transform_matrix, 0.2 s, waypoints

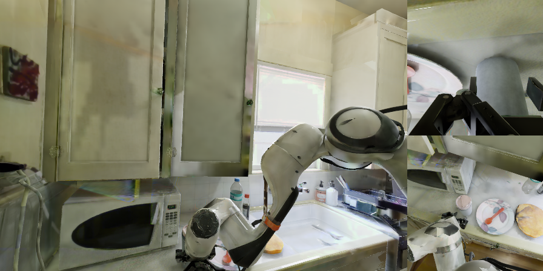R 625 177 61, 58 -27 -77, 42 91 0, 63. Camera 95 509 549, 83 -55 -1, -55 -83 5
matrix: -0.703 0.417 0.576 0.625 0.319 0.909 -0.268 0.177 -0.636 -0.004 -0.772 0.061; gripper: 0.063

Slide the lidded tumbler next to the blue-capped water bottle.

matrix: -0.707 0.418 0.571 0.651 0.327 0.908 -0.260 0.172 -0.627 0.003 -0.779 0.044; gripper: 0.064
